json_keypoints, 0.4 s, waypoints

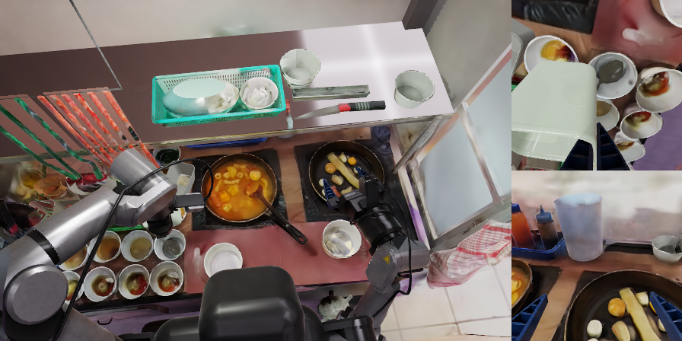R 434 -312 148, 91 27 -31, 27 -96 -5, 101. L 335 196 185, 1 13 -99, -98 -21 -4, 3. Camera 49 -47 1089, 41 -2 -91, -9 -100 -2
{"right": {"points": [324.8, -344.2, 184.4, 418.2, -253.5, 150.7, 450.6, -369.9, 144.8]}, "left": {"points": [334.0, 180.4, 303.5, 324.1, 193.3, 184.1, 346.3, 198.0, 184.9]}}

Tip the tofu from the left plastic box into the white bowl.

{"left": {"points": [284.9, 63.2, 323.4, 252.9, 52.3, 207.8, 271.8, 57.5, 203.8]}}
